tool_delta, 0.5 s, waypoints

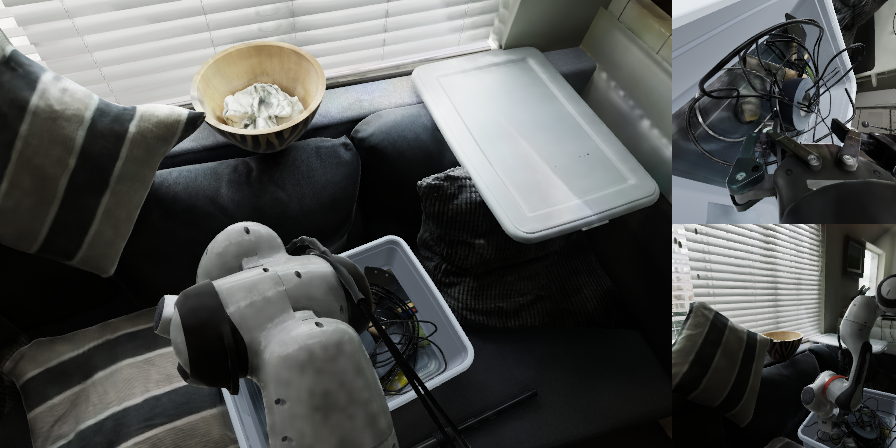R -93 1042 321, 74 67 4, 64 -69 -33, 87. Camera 1179, 0 85 53, 100 0 0

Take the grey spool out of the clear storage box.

R497491519500496500500
